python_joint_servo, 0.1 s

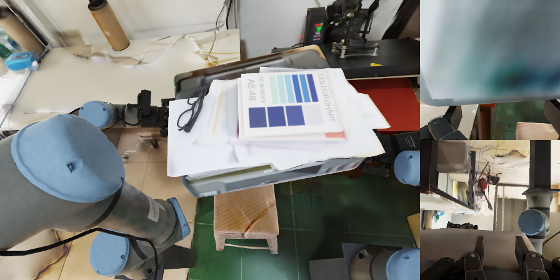R joints -94 -83 -145 -59 162 69, 289 -258 304, -3 95 -30, -100 -4 -4, 36. L joints -57 -90 -128 -103 29 143, 424 197 302, 15 -94 -30, -99 -17 1, 86. Camera -4 3 936, 47 17 -87, 8 -99 -15
right.servo_j([-1.636, -1.446, -2.530, -1.024, 2.826, 1.202])
right.gripper.move(0.036)
left.servo_j([-1.003, -1.572, -2.240, -1.802, 0.501, 2.503])
left.gripper.move(0.086)

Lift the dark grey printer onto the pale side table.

right.servo_j([-1.607, -1.439, -2.518, -0.925, 2.821, 1.312])
right.gripper.move(0.035)
left.servo_j([-0.998, -1.569, -2.211, -1.808, 0.500, 2.488])
